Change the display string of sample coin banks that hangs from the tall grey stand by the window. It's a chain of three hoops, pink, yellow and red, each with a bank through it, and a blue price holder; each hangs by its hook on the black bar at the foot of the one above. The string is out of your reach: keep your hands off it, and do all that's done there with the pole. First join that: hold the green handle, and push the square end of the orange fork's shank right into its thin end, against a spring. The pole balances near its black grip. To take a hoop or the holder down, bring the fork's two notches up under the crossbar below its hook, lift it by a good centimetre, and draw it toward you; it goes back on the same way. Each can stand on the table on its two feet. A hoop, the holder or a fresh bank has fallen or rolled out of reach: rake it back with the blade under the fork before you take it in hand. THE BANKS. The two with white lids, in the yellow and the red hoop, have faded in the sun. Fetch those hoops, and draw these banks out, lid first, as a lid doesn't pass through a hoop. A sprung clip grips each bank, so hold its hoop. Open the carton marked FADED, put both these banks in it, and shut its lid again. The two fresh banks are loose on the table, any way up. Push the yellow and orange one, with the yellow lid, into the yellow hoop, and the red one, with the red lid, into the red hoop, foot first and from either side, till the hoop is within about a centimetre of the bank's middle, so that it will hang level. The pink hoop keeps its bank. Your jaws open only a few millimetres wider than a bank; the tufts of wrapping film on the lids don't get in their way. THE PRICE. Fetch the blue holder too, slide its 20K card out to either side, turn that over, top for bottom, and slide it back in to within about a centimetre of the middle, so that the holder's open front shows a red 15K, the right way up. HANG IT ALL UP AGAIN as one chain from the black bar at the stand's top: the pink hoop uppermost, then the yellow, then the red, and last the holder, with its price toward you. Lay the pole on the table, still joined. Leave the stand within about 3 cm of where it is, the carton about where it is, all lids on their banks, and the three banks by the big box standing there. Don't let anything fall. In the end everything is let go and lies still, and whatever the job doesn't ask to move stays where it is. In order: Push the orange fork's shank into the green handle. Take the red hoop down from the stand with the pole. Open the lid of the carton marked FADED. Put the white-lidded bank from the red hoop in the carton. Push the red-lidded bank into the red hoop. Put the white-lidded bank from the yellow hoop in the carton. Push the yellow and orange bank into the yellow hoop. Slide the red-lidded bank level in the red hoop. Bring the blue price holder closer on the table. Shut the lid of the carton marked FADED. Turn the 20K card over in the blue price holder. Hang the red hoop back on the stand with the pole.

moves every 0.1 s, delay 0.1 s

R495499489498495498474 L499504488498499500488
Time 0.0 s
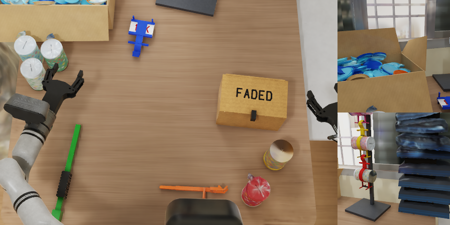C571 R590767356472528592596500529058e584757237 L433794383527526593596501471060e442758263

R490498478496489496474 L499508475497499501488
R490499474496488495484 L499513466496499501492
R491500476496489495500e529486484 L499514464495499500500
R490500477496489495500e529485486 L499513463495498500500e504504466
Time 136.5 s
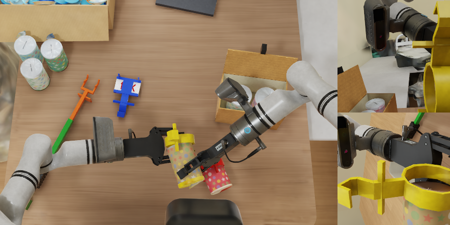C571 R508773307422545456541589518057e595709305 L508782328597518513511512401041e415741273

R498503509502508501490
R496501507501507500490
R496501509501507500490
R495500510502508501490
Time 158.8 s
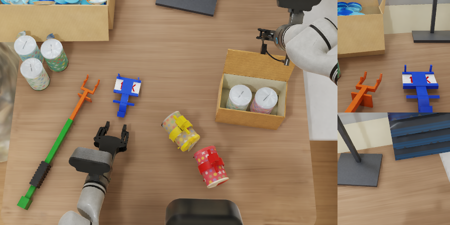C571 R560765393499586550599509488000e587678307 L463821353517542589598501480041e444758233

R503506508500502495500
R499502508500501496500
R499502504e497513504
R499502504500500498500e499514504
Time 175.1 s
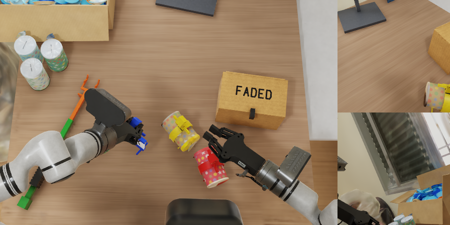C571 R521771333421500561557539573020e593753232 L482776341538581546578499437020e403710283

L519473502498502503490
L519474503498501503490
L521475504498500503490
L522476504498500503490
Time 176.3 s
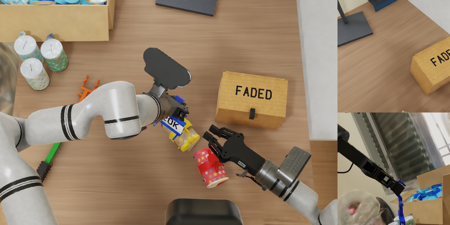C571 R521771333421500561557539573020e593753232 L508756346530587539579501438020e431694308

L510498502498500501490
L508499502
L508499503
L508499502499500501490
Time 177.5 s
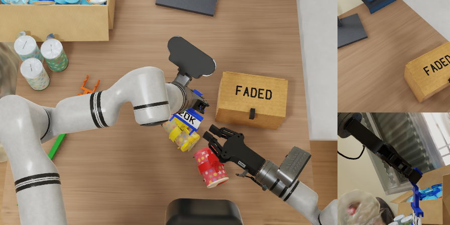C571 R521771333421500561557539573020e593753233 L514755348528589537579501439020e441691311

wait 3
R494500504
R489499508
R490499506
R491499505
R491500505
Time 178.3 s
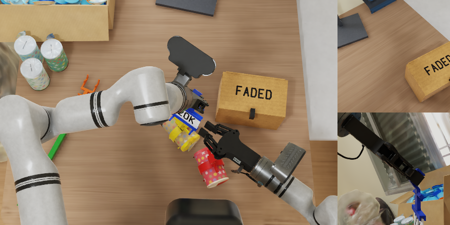C571 R518771336421501561557539573020e592754235 L514755348528589537579501439020e441691311

R491500505
R494500504e504500507
R494500504e505499508
R495500504
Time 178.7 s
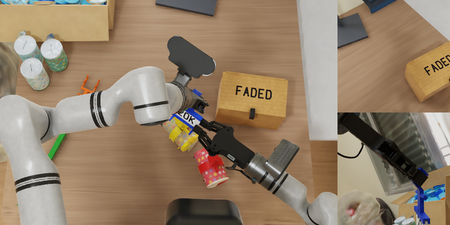C571 R515771337421500561557539573020e592754237 L514755348528589537579501439020e441691311

R495500505
R495500504
R497500502500500500480
R498500500500500500480
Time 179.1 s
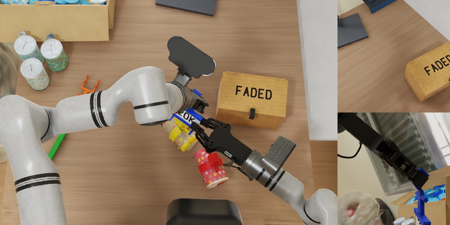C571 R514771339421500561557539573011e593754238 L514755348528589537579501439020e441691311

R499500500500500500491
hold
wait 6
R505500496
R510500492
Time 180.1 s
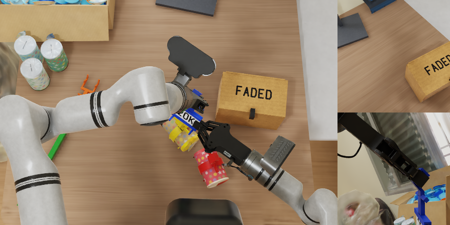C571 R514771339421501561557539573002e593754238 L514755348527589537579501439020e441691311

R517500488
R520500486
R521500485
R520500486
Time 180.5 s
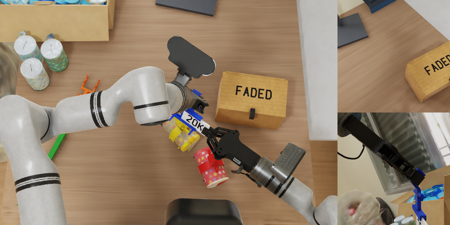C571 R521771333421500561557539573002e595752234 L514755348527589537579501439020e441691311

R513500491
R511500492
R511500492500500501499
R511500492
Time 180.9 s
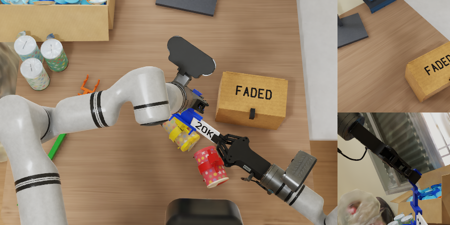C571 R526771329421500561556539573002e596750230 L514755348527589537579501439020e441691311

R509500494
R506500496
R505500496
R507500496
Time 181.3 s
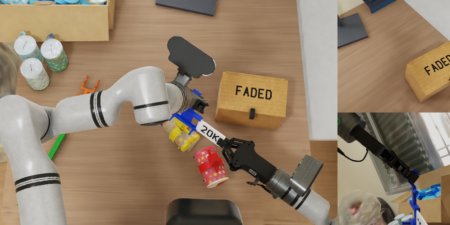C571 R528771328421500561556539573002e597749228 L514755348527589537579501439020e441691311

R508500495
R509500496
R506500497
R504500499482500513499
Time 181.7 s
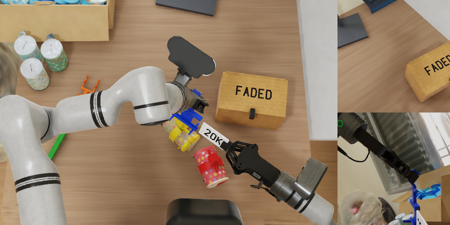C571 R530771326421500561554546571002e599748228 L514755348527589537579501439020e441691311

R502500500464500527499
R502501501459500530499
R502501501459500530499
R503501501459500530499
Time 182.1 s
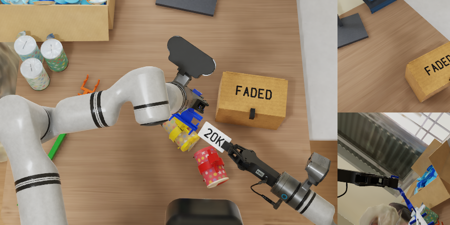C571 R530771326421499561525591534002e604746229 L514755348527589537579501439020e441691311

R503501501458500530499
R502501501458500530499
R502500501459500530499
R501499501459500531499
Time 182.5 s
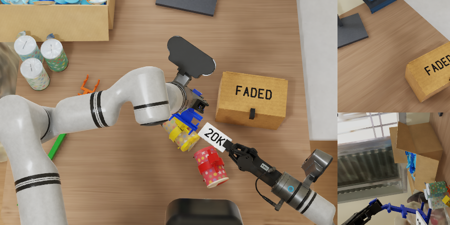C571 R530771326420500561479594473002e610742233 L514755348527589537579501439020e441691311

R502500502459500530499e509494509
R502501501459500530499e509494508
R502501501459500530499
R502501501458500531499
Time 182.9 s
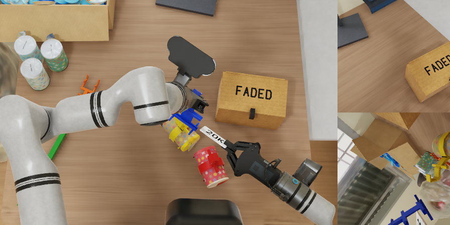C571 R530771326420500560445543428002e614739237 L514755348527589537579501439020e441691311

R502500502458500530499
R502500501458500530499
R502499502459500530499
R501499502477500517499
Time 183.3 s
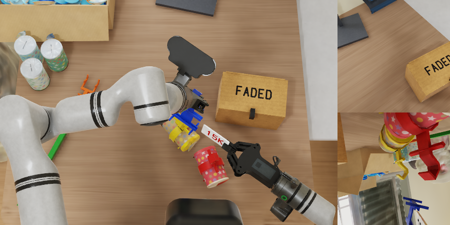C571 R530771326420500560444463426002e618736242 L514755348527589537579501439020e441691311

R502499502495500504499e500500500
R502500501e498502496
hold
hold
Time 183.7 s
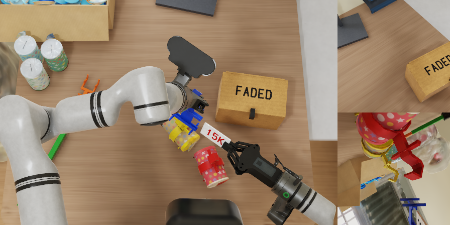C571 R530771326420500560445461427002e618736243 L514755348527589537579501439020e441691311

hold
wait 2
R498501502501501500499
R495503503
R494502503
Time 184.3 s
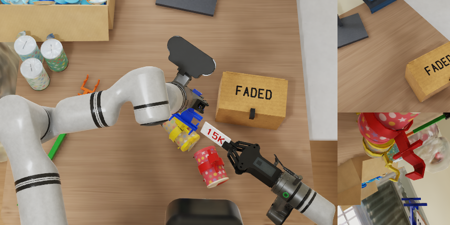C571 R530772327421499561444461427002e618736243 L514755348527589537579501439020e441691311

R494501504
R494500504
R494499504
R495499504
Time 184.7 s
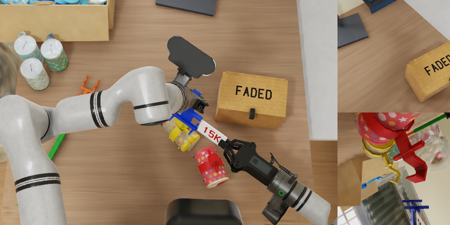C571 R528772328421500561444461427002e616738244 L514755348527589537579501439020e441691311

R495499503
R496499502
R498500501
hold
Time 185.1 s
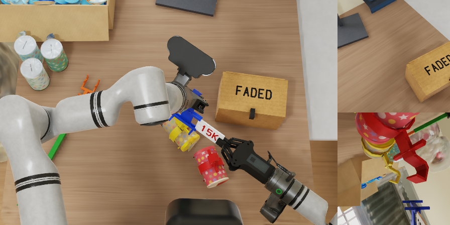C571 R527772329421499561444461427002e616739245 L514755348527589537579501439020e441691311

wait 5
R494500505
R488500509
R484499511
R483499512
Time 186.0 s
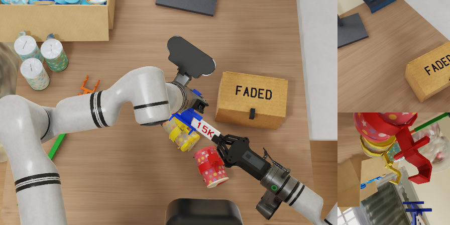C571 R523772332421500561444461427002e614740247 L514755348527589537579501439020e441691311

R489499508
R490499507
R490500507
R490499507
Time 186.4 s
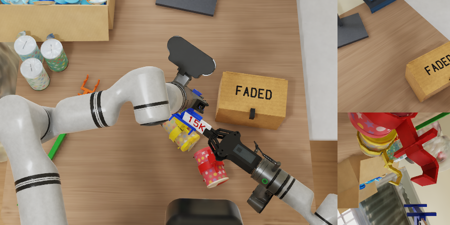C571 R518772335421500561444461427002e612742249 L514755348527589537579501439020e441691311

R493500505
R494500505
R494500505
R494500505
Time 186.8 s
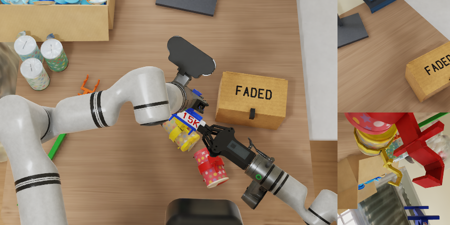C571 R515772337421499561444461427002e610744252 L514755348527589537579501439020e441691311

R494499504
R495499504
R497500502
hold
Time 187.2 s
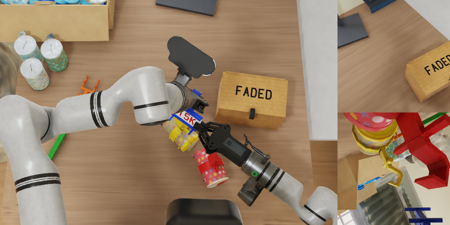C571 R514772339421500561444461427002e609745253 L514755348527589537579501439020e441691311

hold
hold
R500500500501500500517
R500500500501500500517
R500499500500500500513
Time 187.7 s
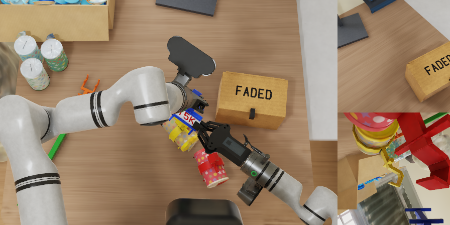C571 R514772339421499561444461427016e609745253 L514755348527589537579501439020e441691311

hold
hold
hold
hold
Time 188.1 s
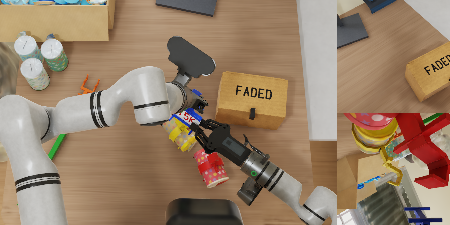C571 R514772339421499561444462427018e610744252 L514755348527589537579501439020e441691311

R508500494
R516500488
R520502484
R520502483
R522496493500502500540 L501501504
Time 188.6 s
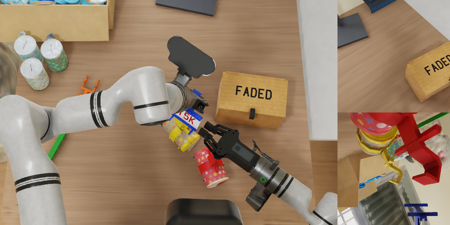C571 R522771333421499561443462427024e614741248 L514755348527589537579501439020e441692311

R523491503500504500540 L501502508500499499490
R528485509499506500532 L500504514502498499490
R531485509499506500513 L499507518502498499490
R533486510499507499500 L499509523503497498490
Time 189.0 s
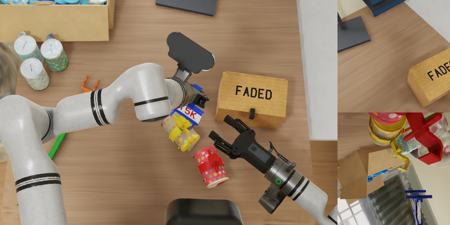C571 R531766336425499566439462431061e617737244 L515756353528587539580501441020e441693311

R532485510499507499500 L499511526504496497490
R532485510499507500500 L498514526504496497490
R533486510499507499500 L498515526504496497490
R532485509499506499500 L497517526504497497490
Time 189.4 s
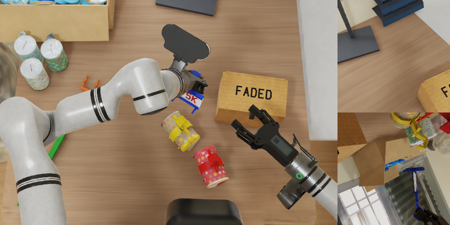C571 R544759340432500573432462437062e621731239 L514760364530583547584501446020e440698311

R532485510499506500500 L496518525504497498490
R532486510499507500500e505487488 L494521523503496498490
R532485510499507499500 L495521522503496497490
R532486509499507499500 L494523521504496497490
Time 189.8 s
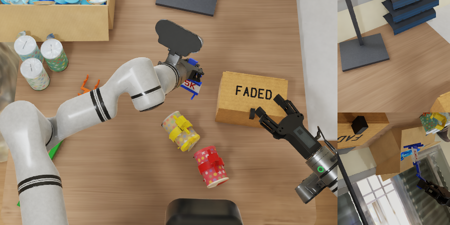C571 R557753344439501579427461444062e624725236 L513767375530579553586500450020e439705311

R532485509499507499500 L493524520504497498490
R531485509499507499500 L492525519504497498490
R532485510500506500500 L492524520504496498490
R529487509499506500500 L492525519504496498490
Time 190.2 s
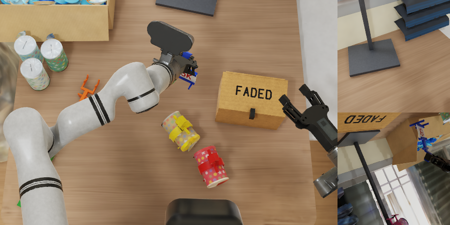C571 R571745349447502585421462452062e626718233 L509777385530574560589501455020e439713309

R526488507499505499500 L492524518504497498490
R513494503 L491525518503497498490
R505500501 L492524519504496498490e506523493
L493524519504497498490e509523493
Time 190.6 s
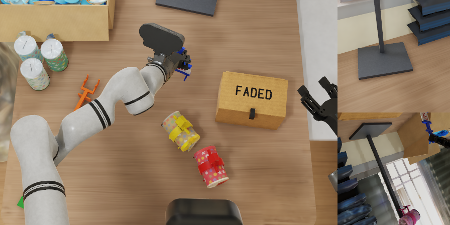C571 R576743350450502587419462455062e627715232 L505785393529570566591501460020e440720307

L495525518504497498490
L495523517503497498490
L498521515503498498490
L499513508
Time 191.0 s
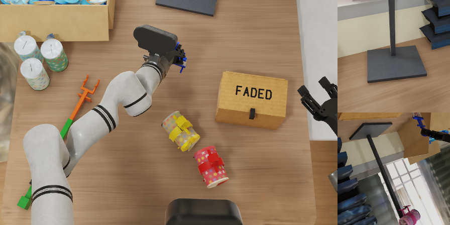C571 R576743350450503587419462455062e627715232 L503794401527565571593500464020e444726305

L502514502
L501516503501499499490
L499517502
L502510499
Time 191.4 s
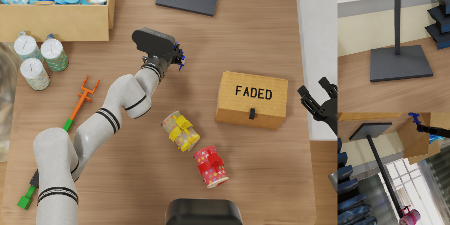C571 R576743350450503587419462455062e627715232 L503799402527564572594500465020e447729304

L501508499
L501510499
L500510499
L502509499
